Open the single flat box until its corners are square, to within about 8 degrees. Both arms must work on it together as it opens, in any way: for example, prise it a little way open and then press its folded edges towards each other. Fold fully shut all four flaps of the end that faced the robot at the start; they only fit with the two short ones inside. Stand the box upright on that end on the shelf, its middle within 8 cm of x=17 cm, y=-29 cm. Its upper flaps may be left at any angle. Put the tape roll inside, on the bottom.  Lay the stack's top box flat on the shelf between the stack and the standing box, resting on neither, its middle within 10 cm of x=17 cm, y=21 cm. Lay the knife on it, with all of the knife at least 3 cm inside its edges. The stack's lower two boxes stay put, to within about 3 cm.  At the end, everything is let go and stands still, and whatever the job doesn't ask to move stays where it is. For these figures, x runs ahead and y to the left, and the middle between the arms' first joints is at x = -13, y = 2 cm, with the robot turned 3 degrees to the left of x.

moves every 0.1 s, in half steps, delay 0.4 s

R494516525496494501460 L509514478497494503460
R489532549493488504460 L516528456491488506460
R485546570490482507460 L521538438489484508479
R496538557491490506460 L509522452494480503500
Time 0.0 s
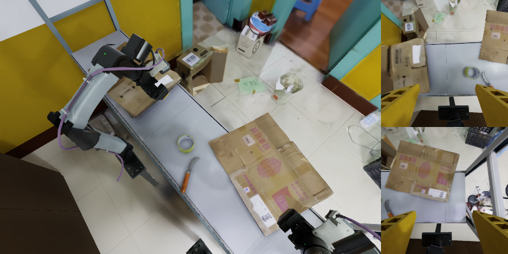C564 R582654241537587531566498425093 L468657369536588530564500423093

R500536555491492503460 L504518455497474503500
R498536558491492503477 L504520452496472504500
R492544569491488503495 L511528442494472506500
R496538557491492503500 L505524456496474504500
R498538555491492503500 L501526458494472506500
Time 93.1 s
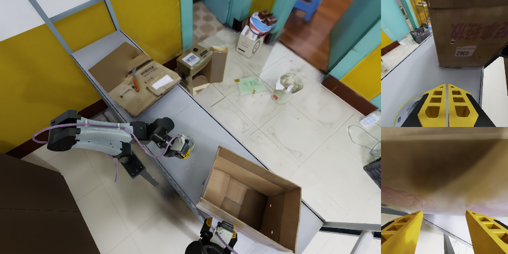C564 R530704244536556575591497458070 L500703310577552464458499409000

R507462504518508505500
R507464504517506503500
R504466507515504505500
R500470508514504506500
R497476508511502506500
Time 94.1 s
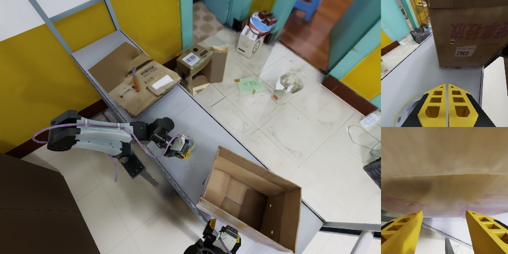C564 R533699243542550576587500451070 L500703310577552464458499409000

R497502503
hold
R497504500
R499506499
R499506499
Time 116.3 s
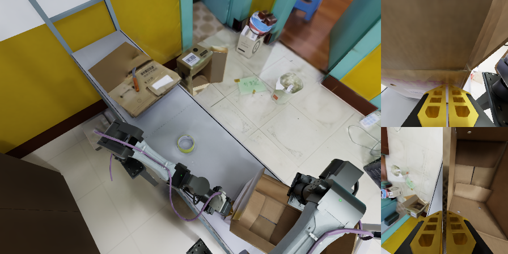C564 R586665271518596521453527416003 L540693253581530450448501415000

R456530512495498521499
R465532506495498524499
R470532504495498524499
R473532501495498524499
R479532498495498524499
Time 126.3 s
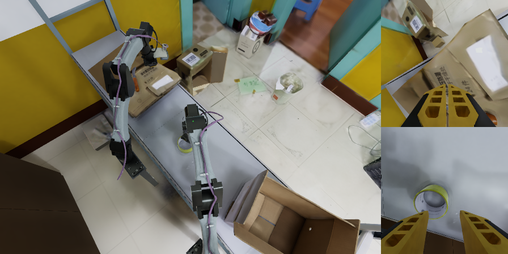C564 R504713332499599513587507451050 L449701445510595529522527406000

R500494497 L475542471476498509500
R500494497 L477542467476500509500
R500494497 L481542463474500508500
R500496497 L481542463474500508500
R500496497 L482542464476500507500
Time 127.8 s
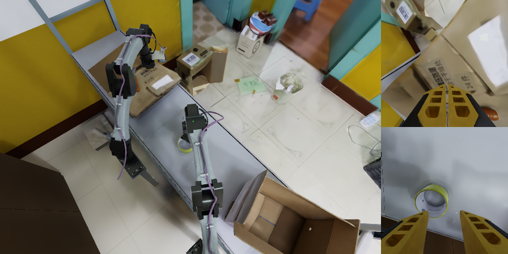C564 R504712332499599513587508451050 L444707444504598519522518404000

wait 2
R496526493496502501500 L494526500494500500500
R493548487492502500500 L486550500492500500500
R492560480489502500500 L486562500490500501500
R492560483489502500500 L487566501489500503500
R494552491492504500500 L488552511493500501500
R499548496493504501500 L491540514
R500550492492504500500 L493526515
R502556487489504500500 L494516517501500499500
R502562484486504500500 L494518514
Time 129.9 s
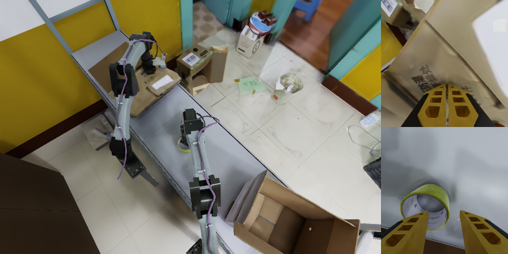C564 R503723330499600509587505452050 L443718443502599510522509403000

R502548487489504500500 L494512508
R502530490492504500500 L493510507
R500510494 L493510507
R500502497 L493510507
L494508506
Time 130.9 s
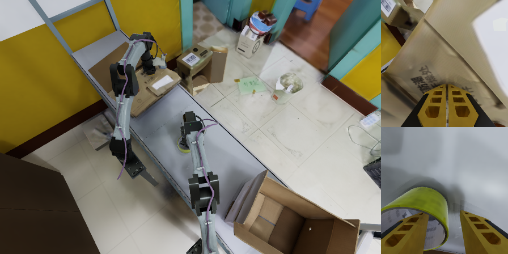C564 R503730329500600504586502449050 L443719443503600509521508403000

R501496499 L497506503
R501496499 L497506503
R501496499 L497506503
R500496500 L497506503
R500496500 L497506503
L497506503
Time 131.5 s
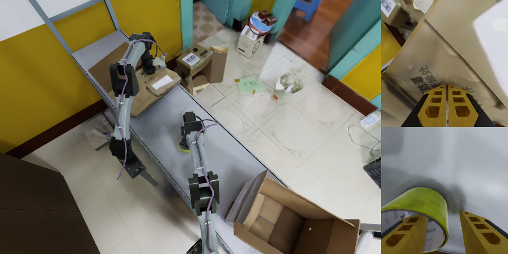C564 R503730329500600503586501449050 L443719443503600509521508403000

L497506503
L497506503
R500498500501500501460 L503504492
R500498500501500501460 L510502479
R500498500501500501471 L522502454494498503500
R501498501501500499490 L535502427489498503500
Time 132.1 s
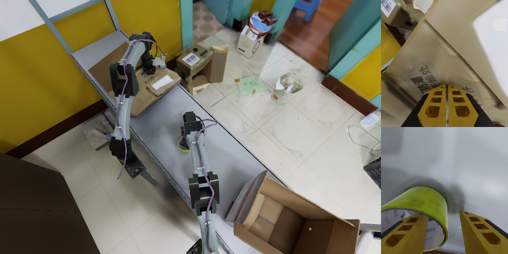C564 R503730329500600503586501449050 L443719443503600509521508403000

R501498501501500499494 L550502405482498504500
R501498501501500499495 L557502381474500505500
R500498500501500501495 L554502381469502505500
L560498372463502502500
L563492370460502499500
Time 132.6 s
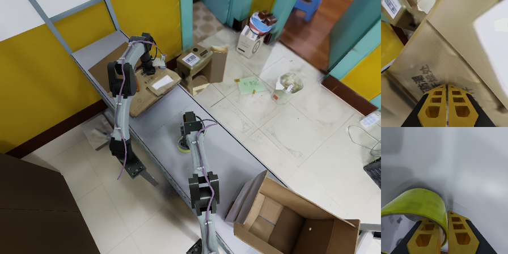C564 R503730329500600503586501449007 L443719443502599516523515404000

R501468501506500500495 L557478375463502497500
R501438501508500500495 L553466382465504495500
R501434501508500500495 L547464393468504495500
R506406494511500500495 L550452391479500498500
R512384489513500502495 L556438385490496501500
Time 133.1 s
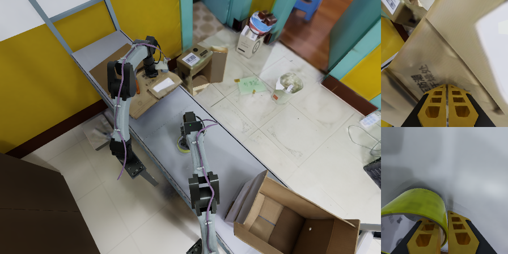C564 R503730329500600503586502449007 L446719436497599514524515404000

R516370485516500502495 L559428382500494506500
R519370476513498502495 L557422403513492507500
R525380468510500502495 L547414430525490509500
R532390464508500500495 L538408450537486509500
R530418468 L530414468535488505500
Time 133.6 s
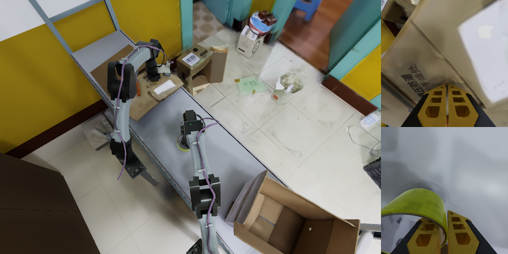C564 R503719328499600508586505450007 L451718424495600507524508403000

R530416468507498499495 L532424469537488503500
R529412467510498499495 L530434468538488505500
R532402461513498499495 L533438460539488506500
R527410471513498499495 L533436468534490503500
R529406472518498499495 L533436471538490502500
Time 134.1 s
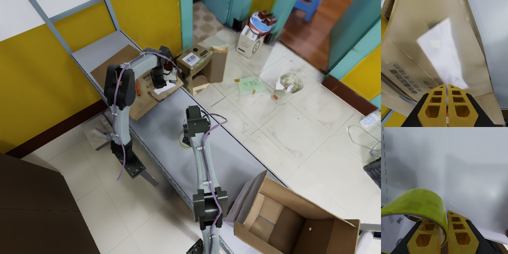C564 R506703324499599514586508449007 L456713415486598516527520406000

R529408469518498499495 L530440471541488502500
R535402464521498499495 L529444461544488505500
R529414478520498498495 L530442468538490502500
R530412474523498498495 L529440472540490501500
R530414471521498496495 L526442472542486501500
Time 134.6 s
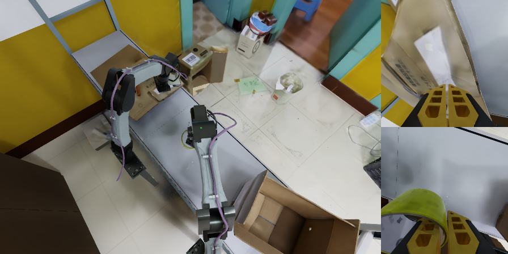C564 R510691319499598519586511450007 L460713410478594527529533410000

R536408465523498498495 L528444462545486504500
R532416478521500496495 L527442468540490501500
R534418470521500496495 L526442469541490499500
R535422464520498495495 L520440469544488499500
R542414454520498492495 L522444462547486502500
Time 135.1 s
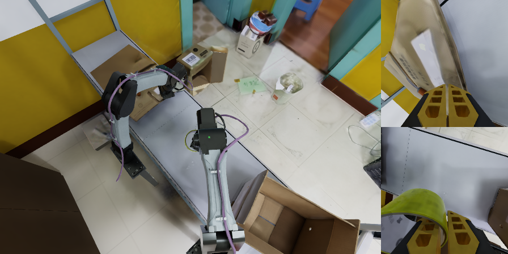C564 R515677312499596529586516451007 L464714403468586541529550418000

R535426464519498493495 L522442468538490499500
R536426460520498492495 L522444468540490501500
R540428455519500490495 L516452465540488504500
R548424449519500488495 L515458458542486506500
R540434461517500489495 L511468459532490508500
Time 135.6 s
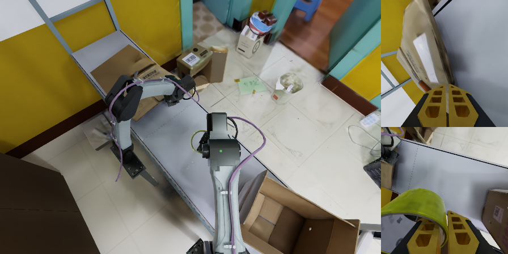C564 R521664306500592539586520453007 L469714398462576553528564429000

R542434457516500488495 L505474456530490510500
R545436451516500488495 L502470456532488513500
R555430444516502485495 L508468451537488515500
R542438454516500488495 L511462459531492512500
R542444448513500485495 L508450473524496505500
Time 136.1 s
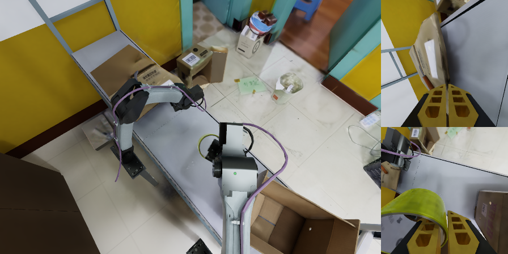C564 R527654299503589546586521454007 L474712394457564563531576443000

R546450444510500482495 L499442487520498500500
R558452436509502480495 L500444492516500499500
R564460428505502479495 L502446490511502500500
R564472422499502476495 L502448490511502500500
R564482422496502476495 L502452493508502500500
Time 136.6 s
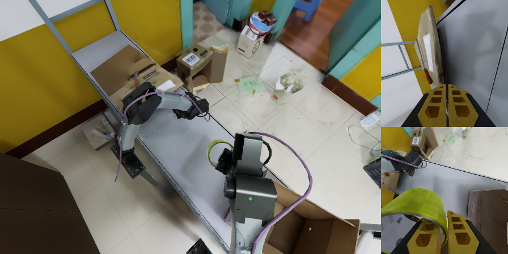C564 R535647290508586550587519453007 L475715389449554567528584454000

R546486444496500479495 L502460493506504500500
R546486444496500479495 L502468493
R552486442495500477495 L501480496
R564490428493504476495 L500494497
R549484441495502477495
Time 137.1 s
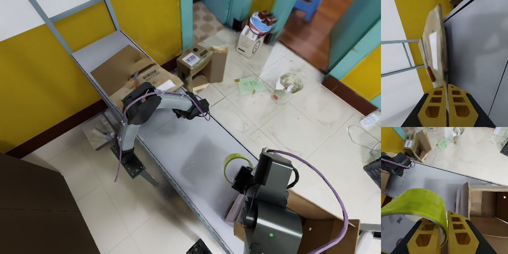C564 R546644276518586548586510450007 L475711388448551569527586457000

R546484441495500477495 L500506500
R549486439493498476495 L501506501
R562490426491502476495 L503506500
R545486443493500479495 L501506501
R545484446495498477495 L501506501
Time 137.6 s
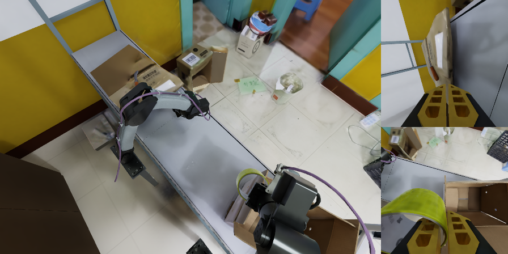C564 R554644265526586543585500448007 L475708388449550570528587458000

R549488441493498476495 L501504501
R558488433492500474495 L503504500
R545482451496498476495 L501504501
R542478465499494476495 L501504501
R540478472500494477495 L503504500
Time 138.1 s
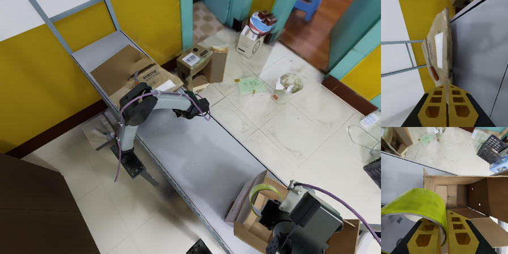C564 R564646252535587535583489445007 L475708388449550570528587458000

R541478474500496477495 L500504500
R536476482502494479495 L500504500
R530474488503494480495 L500504500
R526474492506496480495 L500504500
R524474493507496482495 L500504500
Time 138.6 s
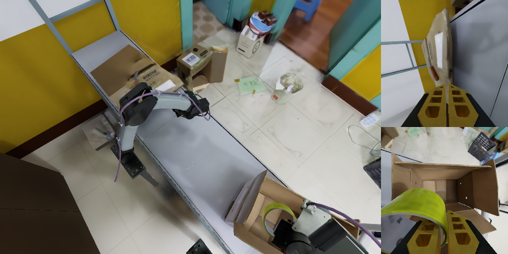C564 R572647241541587527580480444007 L475708388449550570527587458000

R523474495506496483495
R523472495506496483495
R524474496506496483495
R521474499507496485495
R517474503509496486495
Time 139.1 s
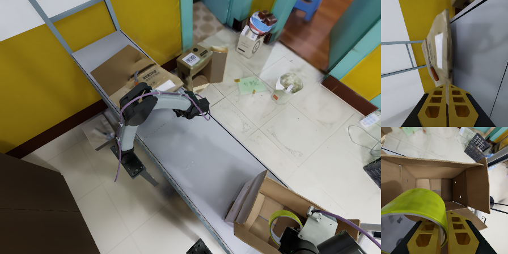C564 R575647237544586525580476445007 L475708388449550570528586458000

R513474507509496486495
R511474509509498486495
R513474507509498486495
R513474507509498486495
R510478507507498487495
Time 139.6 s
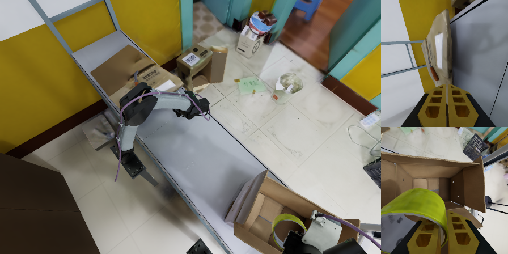C564 R576647236545586525580474445007 L475708388449550570528586458000

R507484504506500492495
R506490503
R504496501
hold
hold
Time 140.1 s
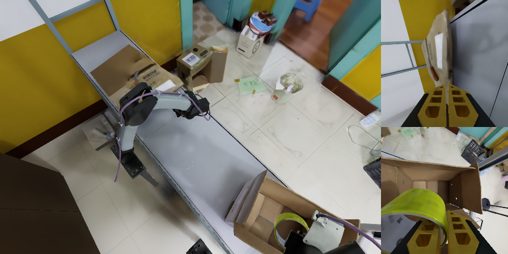C564 R577644237549582528579472445007 L475708388449550570528586458000

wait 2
R503530503498498513495 L496520513500498500540
R507560507495496524495 L494538525500494500540
R506568509494496528495 L494542528500496500540
R507586513492494535495 L489548535499494501521
R508592514492492538495 L488548539501494499512
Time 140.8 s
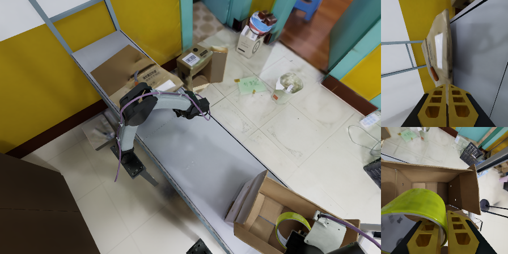C564 R578644237550582529578472445007 L475708388450550570528586458016

R503580511494492534495 L490542532
R501584513492494532495 L487542535500496500500
R498588513490494532495 L485540537501496501500
R497580508491496528495 L484534532
R498586507488496528495 L477524534
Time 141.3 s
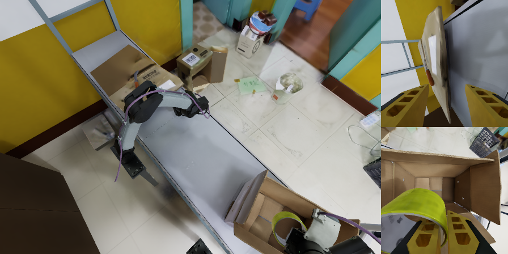C564 R580658238533591526583485447007 L474717394447551568530586459059

R496590504487496527495 L471510536
R494580503488498522495 L471506531
R491586503488498520495 L468500533
R491590503490498515495 L471494536
R492580500491498511495 L475490532
